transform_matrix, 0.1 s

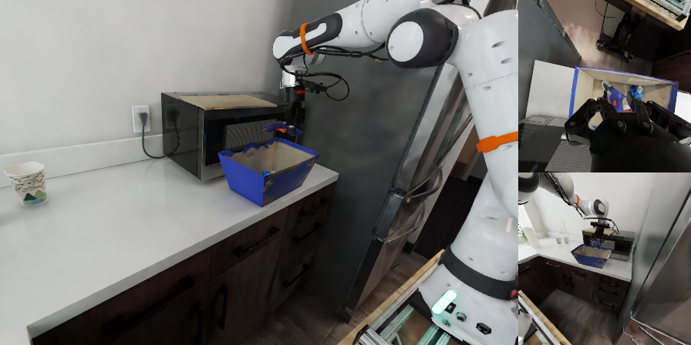R 631 -31 241, -29 -1 -96, -34 94 9, 48. Camera -27 661 496, 70 -57 -43, -58 -80 13
matrix: -0.893 -0.342 -0.292 0.631 -0.354 0.935 -0.013 -0.031 0.277 0.092 -0.956 0.241; gripper: 0.048

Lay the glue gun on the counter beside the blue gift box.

matrix: -0.928 -0.270 -0.258 0.638 -0.270 0.962 -0.037 -0.088 0.258 0.035 -0.965 0.261; gripper: 0.008
